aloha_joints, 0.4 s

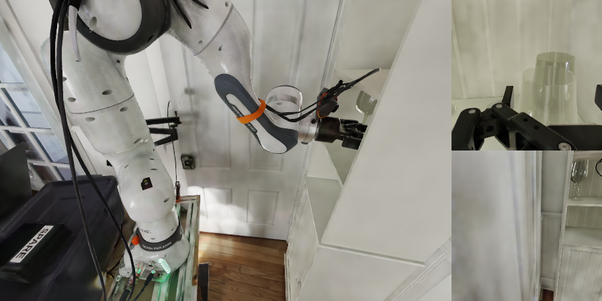R joints 27 -7 -11 -139 -128 125 -36, 636 40 114, 91 -41 -4, -41 -91 1, 88. Camera 187 -360 355, 5 85 -53, 100 -8 -4
[0.474, -0.125, -0.196, -2.428, -2.238, 2.176, -0.634, 1.00]

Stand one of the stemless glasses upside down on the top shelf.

[0.436, 0.046, -0.246, -2.245, -2.301, 2.255, -0.564, 1.00]
